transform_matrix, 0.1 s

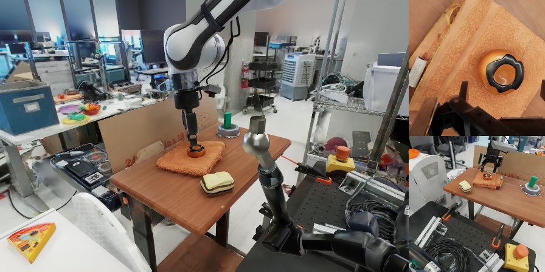R 630 106 70, -22 6 -97, -75 63 21, 84. Camera 157 597 392, 60 -69 -40, -76 -65 0
matrix: -0.624 -0.749 -0.223 0.630 -0.775 0.629 0.058 0.106 0.097 0.210 -0.973 0.070; gripper: 0.084

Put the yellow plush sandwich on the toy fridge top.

matrix: -0.635 -0.748 -0.191 0.596 -0.769 0.636 0.068 0.119 0.071 0.190 -0.979 0.111; gripper: 0.072
